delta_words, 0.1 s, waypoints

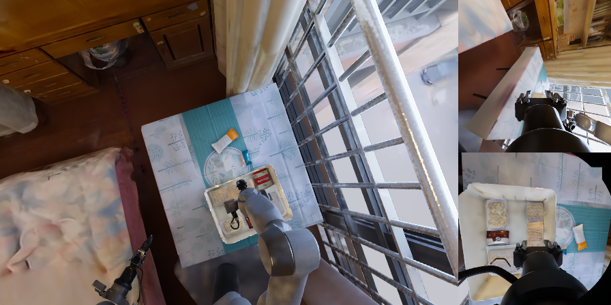R 69 1303 -39, -5 99 13, -37 -14 92, 57. L -302 1204 -233, 41 43 80, 19 -90 38, 46. Camera 1361, 1 100 9, 100 -1 0

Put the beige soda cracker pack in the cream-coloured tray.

R down 6 away 4 tipaway 0 close 5 L up 1 near 1 tipaway 0
